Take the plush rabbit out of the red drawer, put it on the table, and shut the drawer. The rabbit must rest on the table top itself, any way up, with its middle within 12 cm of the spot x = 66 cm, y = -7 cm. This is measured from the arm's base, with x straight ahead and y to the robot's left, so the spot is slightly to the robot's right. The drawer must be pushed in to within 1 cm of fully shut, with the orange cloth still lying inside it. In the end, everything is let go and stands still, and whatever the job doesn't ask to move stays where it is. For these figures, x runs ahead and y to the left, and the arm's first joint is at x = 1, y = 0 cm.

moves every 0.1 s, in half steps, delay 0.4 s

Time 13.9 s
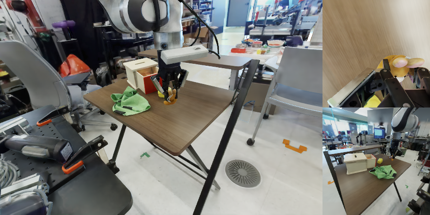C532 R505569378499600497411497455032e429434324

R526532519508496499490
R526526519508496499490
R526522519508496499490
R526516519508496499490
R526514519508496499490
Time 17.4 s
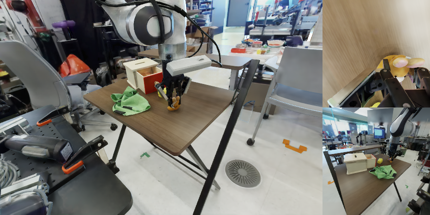C532 R508576380499600500412500453039e432439325

hold
hold
hold
hold
hold
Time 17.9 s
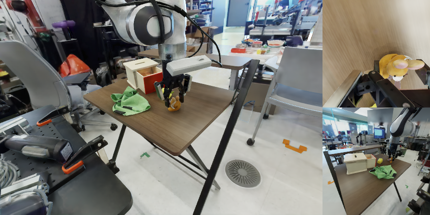C532 R508576380500600501412500453059e431437324

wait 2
R500454500
R500408500
R490378517504500502500
R481368534509498507500
R466404559517496512500
R456448578524494517500
R455486584528494519500
R461506585530494521493
R469512587532494519493
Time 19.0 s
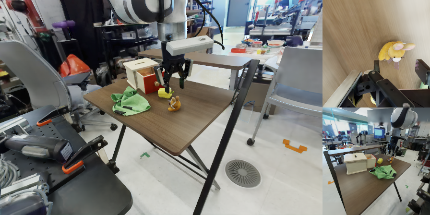C532 R507556387498600506412501453059e429431322

R475512594534494519495
R491512573525496515500
R497524574525496513500
R494536578527496513500
R492542582527496515500
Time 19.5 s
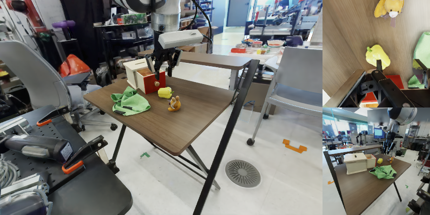C532 R497554401486596522413499450052e429431320

R497564574521498510500
R503580567516500506500
R506594563512502501500
R511574551510502499500
R509556553508502499500
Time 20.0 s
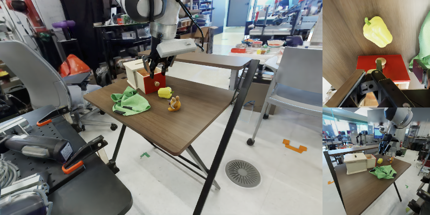C532 R492558411478592532415498447052e432436321

R506536557506502499500
R495518574506502497500
R483512589504502496500
R477510594504504498500
R484510577504506498500
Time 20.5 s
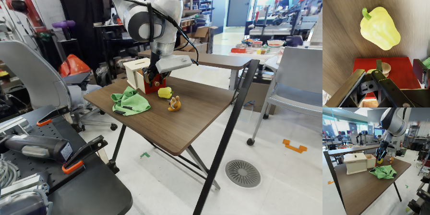C532 R488570419476591534416498446052e435445326

R491512567502506498500
R498514556502508498500
R503514551502508498500
R504516545502508498500
R506516541500506498500
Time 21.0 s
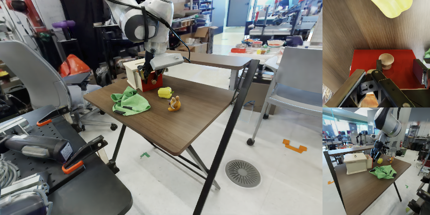C532 R481569431476591535416499445052e432448330

R509516535500506498500
R511514533500506498500
R511514529500506498500
R511514527500506498500
R511516527500506498500
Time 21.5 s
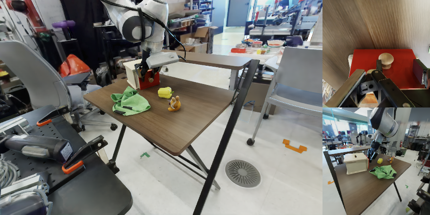C532 R478569437476590536416499446052e431450333

R514516521500506498500
R516516518498506498500
R519516514498506498500
R521516512
R519514510
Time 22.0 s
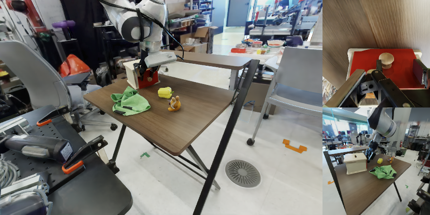C532 R476569440476590536416499446052e430451335

R519514510
R515514508
R514510505
R508506503
R504502500
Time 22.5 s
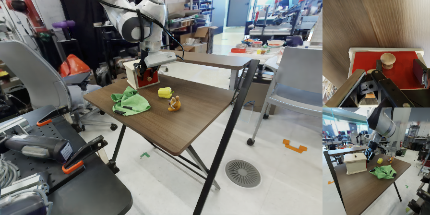C532 R477570441477590536415500447052e430453335

R502498500
R498496498
R498496498
R496498498
R496498496
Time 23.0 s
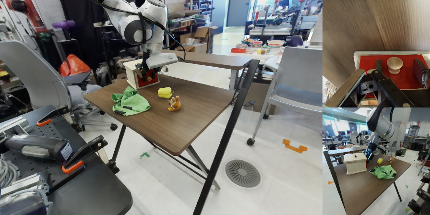C532 R479571442478591536414500448052e431455336

R496498496
R498498496
R498498496
R498498496
R496498496
R496498496
R496498496
R496498496
R496498496
R498498498
R498496498
R498496498
R498496498
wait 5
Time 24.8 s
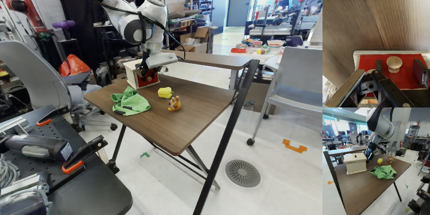C532 R479571442478591536415500448052e431454336

R516490478
R531480453
R533478449
R529448447502498500518
R521422454504496500518
R512398463504494500533
R505384470504494502524
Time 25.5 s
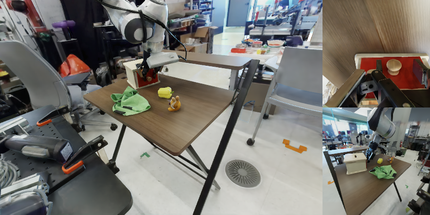C532 R483569437479591535414500450054e431450333

R498412482504494502516
R493448491504496502508
R488482499
R488502503
R489506505
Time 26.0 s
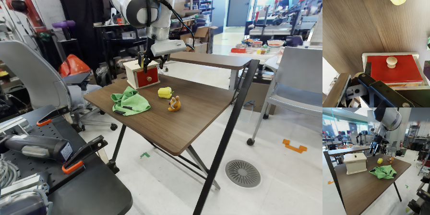C532 R487553430479591535414500449088e431442328

R495502510506498501500
R499498510506498501500
R503496510506498499500
R505498509
R505500507
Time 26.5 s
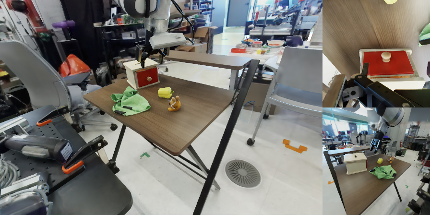C532 R485552429478591534414498448088e430438326

R504502504
R502504502
R502504502
hold
hold
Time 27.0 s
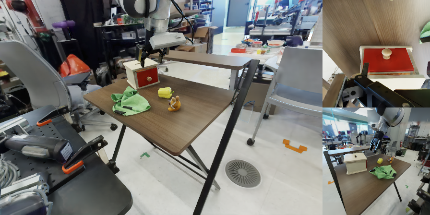C532 R486551430478591536415500448088e431438326

hold
hold
hold
hold
hold
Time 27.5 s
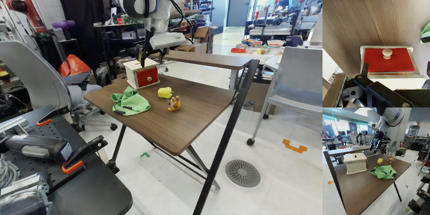C532 R486551430478591536415500448088e431438326

hold
hold
hold
hold
hold
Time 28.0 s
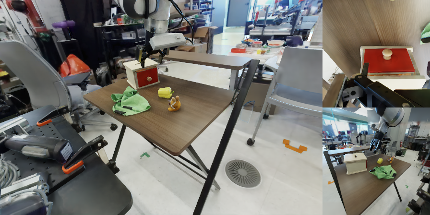C532 R486552430478591536415500448088e431439326

hold
hold
hold
hold
hold
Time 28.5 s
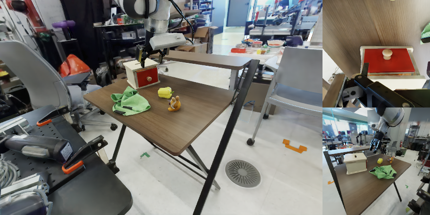C532 R486552430478591536415500448088e431439326

done
